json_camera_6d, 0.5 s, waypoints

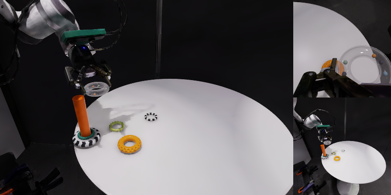R -161 -23 648, 48 84 -24, -77 28 -57, 86. Camera 525, -1 -87 -49
{"arm": {"position": [-0.161, -0.023, 0.648], "rotation": [0.409, -0.461, -0.788, -0.774, 0.283, -0.567], "gripper": 0.086}}

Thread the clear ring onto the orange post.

{"arm": {"position": [-0.237, -0.033, 0.684], "rotation": [0.433, -0.475, -0.766, -0.710, 0.344, -0.615], "gripper": 0.046}}
